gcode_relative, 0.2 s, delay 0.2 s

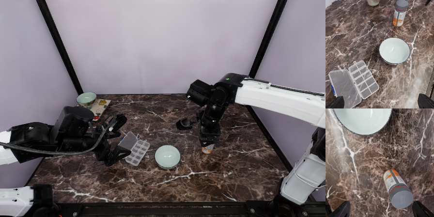R 220 -154 177, 13 8 -99, 99 -5 12, 79. L 164 146 205, 42 -66 -63, -84 -54 0, 92. Camera -176 -1 655, 76 0 -65, 0 -100 -1

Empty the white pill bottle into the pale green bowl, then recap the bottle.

T1 G91 G1 X5.6 Y-9.6 Z-2.5 A-0.3 B1.5 C-8.1 S79.9
T2 G91 G1 X0.0 Y0.0 Z0.0 A0.0 B0.0 C0.0 S92.3
